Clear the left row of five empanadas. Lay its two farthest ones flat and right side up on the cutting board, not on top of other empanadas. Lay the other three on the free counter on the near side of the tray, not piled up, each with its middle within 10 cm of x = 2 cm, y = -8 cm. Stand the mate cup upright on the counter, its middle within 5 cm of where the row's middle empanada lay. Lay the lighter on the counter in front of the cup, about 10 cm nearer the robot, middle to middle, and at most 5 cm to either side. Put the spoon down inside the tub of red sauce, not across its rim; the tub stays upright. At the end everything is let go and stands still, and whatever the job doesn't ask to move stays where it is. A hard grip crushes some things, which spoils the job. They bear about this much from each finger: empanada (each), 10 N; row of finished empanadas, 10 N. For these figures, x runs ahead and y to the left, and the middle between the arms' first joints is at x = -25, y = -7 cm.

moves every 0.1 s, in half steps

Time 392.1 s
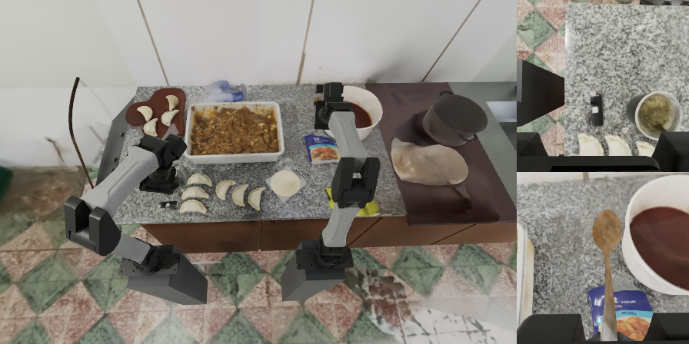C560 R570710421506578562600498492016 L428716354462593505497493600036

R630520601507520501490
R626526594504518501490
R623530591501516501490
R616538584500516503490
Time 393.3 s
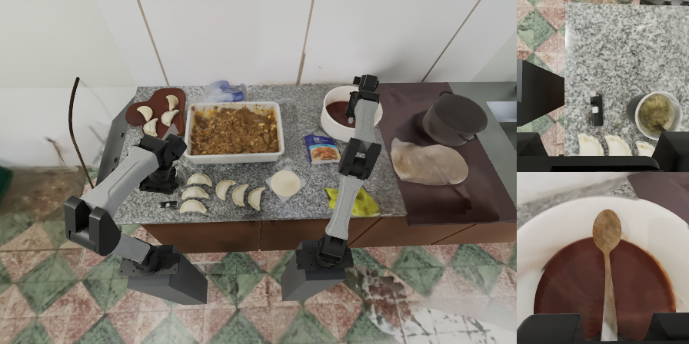C560 R608730448518579559596500471016 L428716354462593505497493600036

R491578495485498505490
R493566496489498503490
R493562496492498503490
R494558497492498503490
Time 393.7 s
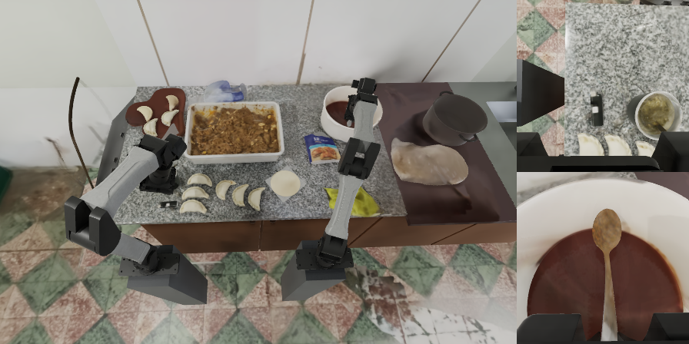C560 R608735448517581557596500471016 L428716354462593505497493600036

R494554497492498503490
R494540500
R494540500
R494538500496498502514
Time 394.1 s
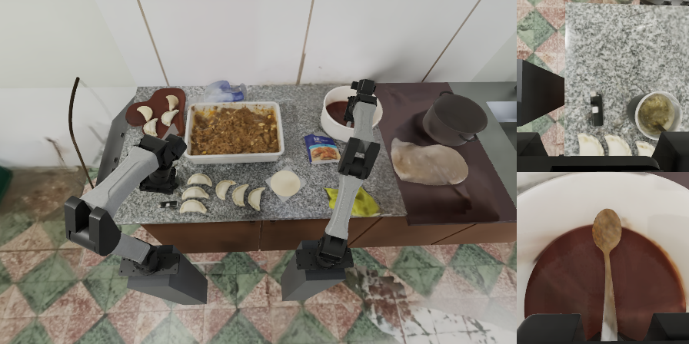C560 R608735448517581556596500471016 L428716354462593505497493600036

R494540500494498503500
R494540497493498502516
R494534495493498502500
R494524495493498502500
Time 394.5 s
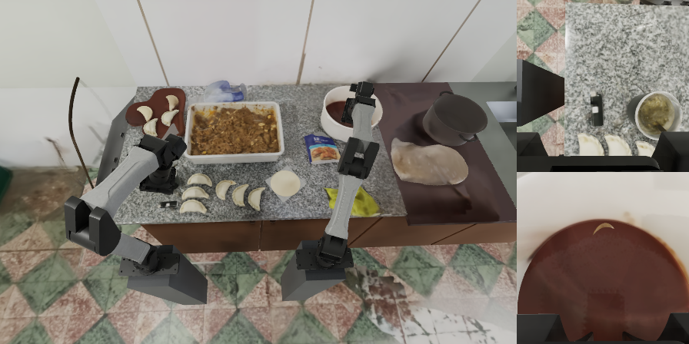C560 R608740448517582555596500471031 L428716354462593505497493600036

R494510495
R494502497
R496496499
R497496497
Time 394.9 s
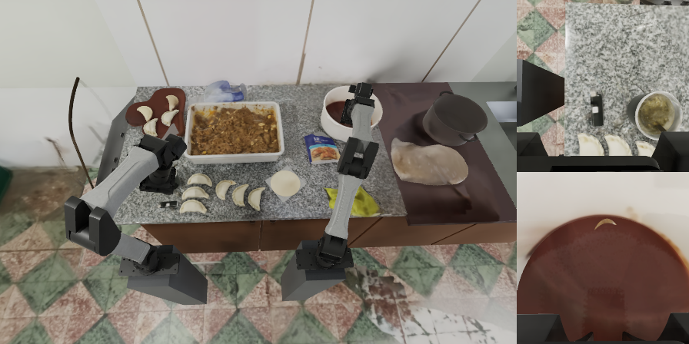C560 R607741448516582554596500472031 L428716354462593505497493600036

R499496499
R501496499
R500496500
hold
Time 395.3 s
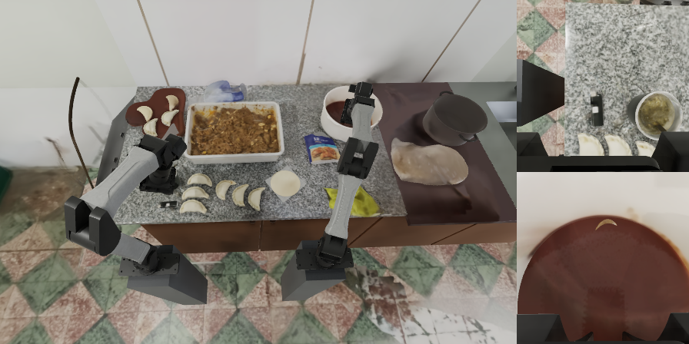C560 R607740448516582554596500472031 L428716354462593505497493600036

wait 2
R500472500504500498500
R500446500507500498500
R501412501514500497500
R503378503520500494500
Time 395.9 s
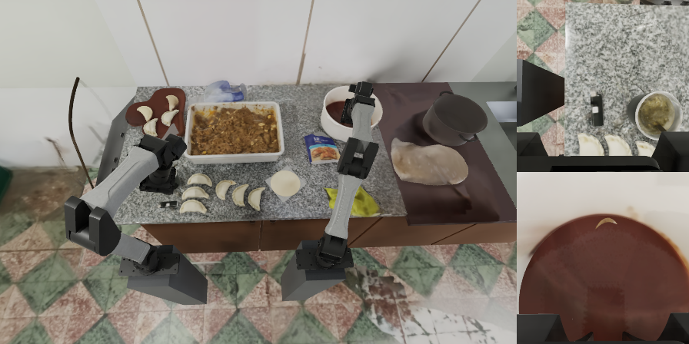C560 R607739447516583554596500472031 L428716354462593505497493600036

R500350497524500492500
R498328490527502492500
R492334468518502495500
R484358444507502498500
